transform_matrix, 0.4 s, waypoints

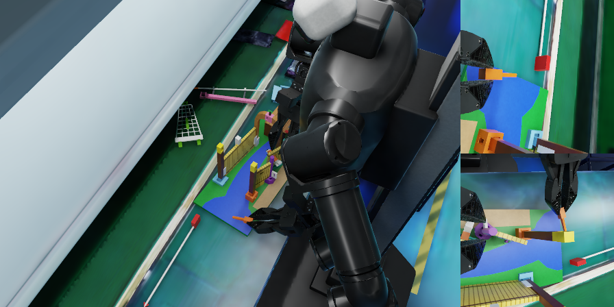R 161 -11 161, 10 50 -86, 98 -18 1, 20. L 146 188 57, 83 17 -54, 17 -98 -4, 14. Camera -68 731 1265, 26 -50 -83, -89 -46 0
right matrix: 0.153 0.983 0.100 0.161 0.844 -0.182 0.504 -0.011 0.513 0.007 -0.858 0.161; gripper: 0.020
left matrix: 0.536 0.175 0.826 0.146 0.061 -0.984 0.169 0.188 0.842 -0.040 -0.538 0.057; gripper: 0.014

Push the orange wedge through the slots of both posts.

right matrix: 0.153 0.983 0.099 0.161 0.845 -0.182 0.503 -0.011 0.513 0.007 -0.859 0.161
left matrix: 0.520 -0.027 0.854 0.102 -0.027 -1.000 -0.015 0.136 0.854 -0.015 -0.521 0.045; gripper: 0.000
